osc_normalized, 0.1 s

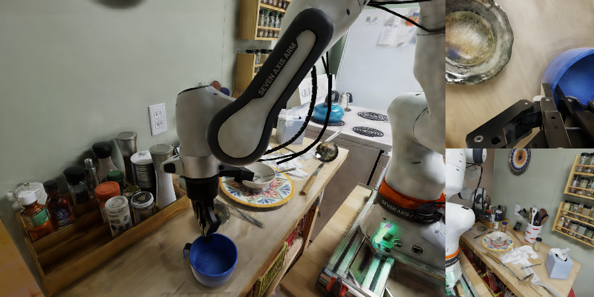R 299 418 45, -20 7 -98, -92 32 21, 7. Camera 21 661 468, 63 -64 -45, -70 -71 4

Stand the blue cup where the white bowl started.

[0.000, 0.000, 0.000, 0.000, 0.000, 0.000, 0.93]
